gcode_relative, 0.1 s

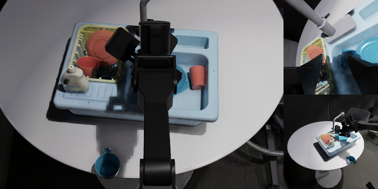R 646 52 127, 74 22 -63, -25 -78 -58, 50. Camera 143 17 799, 50 3 -86, 4 -100 -1

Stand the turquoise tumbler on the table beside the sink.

G91 G1 X-2.3 Y0.2 Z-1.4 A0.5 B0.5 C0.4 S50.3
